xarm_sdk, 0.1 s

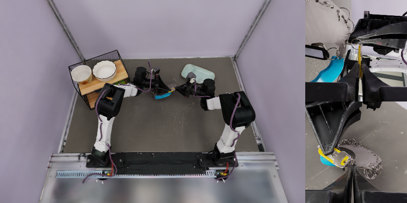R 397 -102 114, 44 89 -9, 89 -45 -2, 2. L 385 -54 124, 1 -99 -16, 2 -16 99, 4. Camera -165 16 960, 49 3 -87, 0 -100 -3
right.set_servo_cartesian([396.6, -102.4, 114.5, -165.5, -84.9, 49.1])
right.set_gripper_position(20)
left.set_servo_cartesian([384.6, -54.2, 123.9, 99.2, 1.0, 0.9])
left.set_gripper_position(35)

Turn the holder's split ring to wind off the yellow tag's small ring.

right.set_servo_cartesian([396.5, -102.4, 114.5, -165.5, -84.9, 49.1])
right.set_gripper_position(0)
left.set_servo_cartesian([380.4, -52.3, 126.8, 99.3, 1.2, 1.0])
left.set_gripper_position(1)
